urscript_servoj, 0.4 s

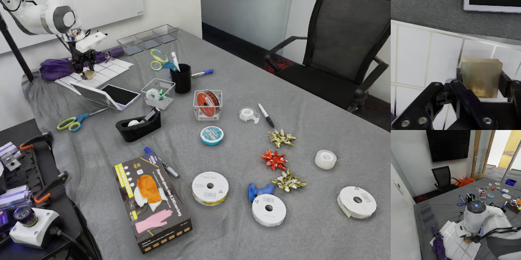R joints 35 37 8 -113 -8 149 -69, 442 413 49, -1 0 -100, -90 -44 1, 50. Camera 265 -721 615, 40 62 -67, 81 -58 -6
servoj([0.6043, 0.6523, 0.1380, -1.9749, -0.1437, 2.6092, -1.2112])
rq_move(110)

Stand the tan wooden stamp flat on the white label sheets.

servoj([0.6688, 0.7198, 0.1238, -1.8759, -0.1511, 2.5864, -1.1366])
rq_move(225)
